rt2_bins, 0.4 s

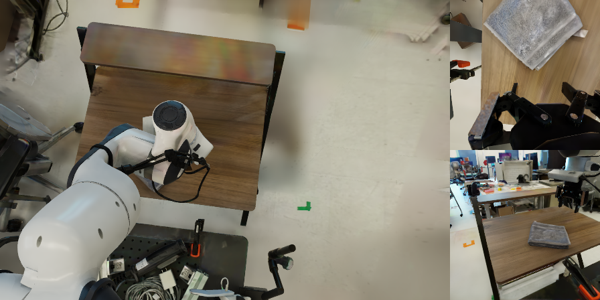R 584 -45 105, 0 0 -100, 97 23 0, 87. Camera 399 -186 1072, 20 3 -98, 16 -99 0

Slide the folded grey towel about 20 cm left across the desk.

1 128 128 128 128 128 128 0
